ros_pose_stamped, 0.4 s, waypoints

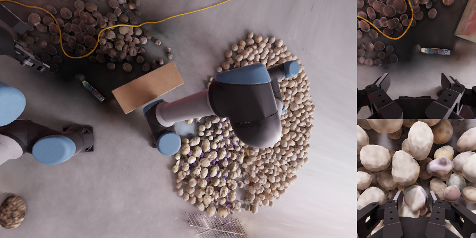R 348 -770 65, 0 0 -100, -64 77 0, 44. L 324 226 309, 0 -1 -100, -66 -75 1, 85. Camera 153 -123 854, -5 -23 -97, 0 -97 23
right_pose: {position: {x: 0.3484, y: -0.7696, z: 0.0648}, orientation: {x: -0.342, y: 0.940, z: 0.000, w: 0.001}}
right_gripper: {position: 0.0436}
left_pose: {position: {x: 0.3242, y: 0.2256, z: 0.3088}, orientation: {x: 0.936, y: -0.351, z: 0.003, w: 0.007}}
left_gripper: {position: 0.0848}

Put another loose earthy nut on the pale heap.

right_pose: {position: {x: 0.3487, y: -0.7693, z: 0.0798}, orientation: {x: -0.342, y: 0.940, z: 0.000, w: 0.001}}
right_gripper: {position: 0.0529}
left_pose: {position: {x: 0.3243, y: 0.2257, z: 0.3089}, orientation: {x: 0.936, y: -0.351, z: 0.004, w: 0.007}}
left_gripper: {position: 0.0850}
